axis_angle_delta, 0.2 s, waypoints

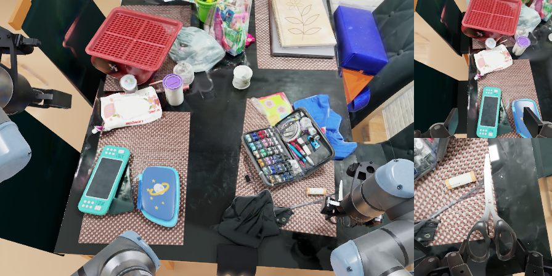R 259 -328 85, 1 3 -100, -23 -97 -3, 65. L 372 368 409, 45 -1 -89, -1 -100 1, 88. Camera -1 12 978, 48 3 -88, 6 -100 0

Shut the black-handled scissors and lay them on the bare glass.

right position: 1.4 3.9 1.3; gripper: 2.4
